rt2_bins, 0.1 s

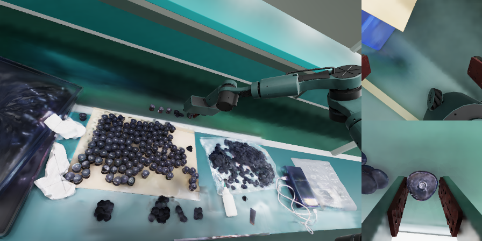R 776 -531 20, 28 -9 -96, -31 -95 0, 26. L 325 425 -103, 47 2 -88, 27 -96 13, 86. Base. Head -34 56. Camera 425 -22 577, 43 -56 -71, -43 -82 38

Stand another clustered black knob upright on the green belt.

0 127 131 135 129 127 129 181 128 128 128 128 128 128 0 128 128 128 128 128
